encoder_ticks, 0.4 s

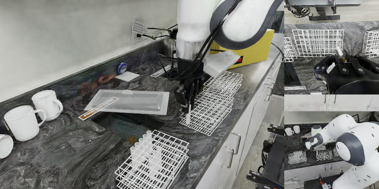R joints 18 -1 13 -145 1 145 23, 397 235 70, 0 0 -100, -9 100 0, 27. Camera 105 671 414, 66 -57 -49, -68 -73 -7
2251,2040,2191,399,2063,3699,2314,27

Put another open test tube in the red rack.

2251,2038,2191,397,2063,3697,2313,24
